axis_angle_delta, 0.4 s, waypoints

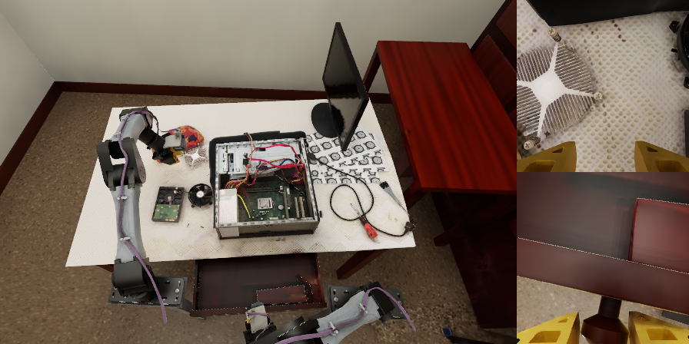R -46 -4 -56, 61 21 -77, 33 -94 0, 25. L 494 336 99, 0 -53 -85, -100 -3 1, 30. Camera -110 -12 1003, 52 3 -85, 5 -100 0

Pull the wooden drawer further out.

right position: 0.0 0.0 0.1; rotation: -0.75 0.64 0.18 0.9; gripper: 5.0
left position: 0.4 -1.4 -0.9; rotation: 0.43 0.36 0.83 0.2; gripper: 3.0
